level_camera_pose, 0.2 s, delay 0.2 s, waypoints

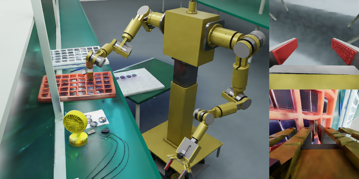R -321 826 1686, -15 74 65, -13 -67 73, 9. L 189 1016 951, -56 67 -48, -63 2 77, 83. Base. Camera 870, 0 48 88, 100 0 0
R420707671485574565487433573009 L547754488444567452437502577083 B500500500

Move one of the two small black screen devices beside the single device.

R420706672485574565487433573015 L548754488444568452437502577083 B500500501
